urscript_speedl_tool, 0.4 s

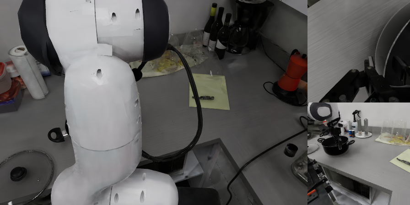R -151 782 591, -6 100 0, -98 -6 17, 35. Camera 874, 0 73 69, 100 0 0

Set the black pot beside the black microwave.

speedl(in_tool([0.001, 0.002, 0.003, 0.01, -0.01, 0.00]), a=5)
rq_move(255)
